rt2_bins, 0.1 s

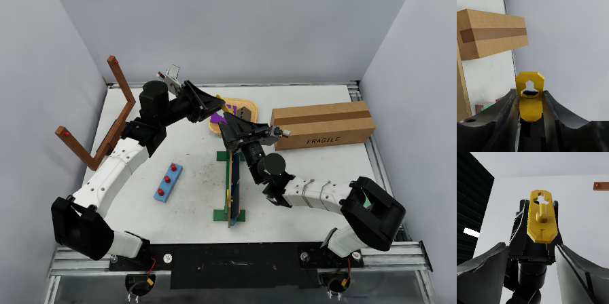R 311 18 334, 88 37 30, 17 34 -93, 46. L 365 44 344, 64 -74 -20, -14 -37 92, 26. Camera -161 5 959, 51 1 -86, -1 -100 -2

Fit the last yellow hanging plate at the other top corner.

0 128 128 128 128 128 128 122 128 128 128 127 128 127 255
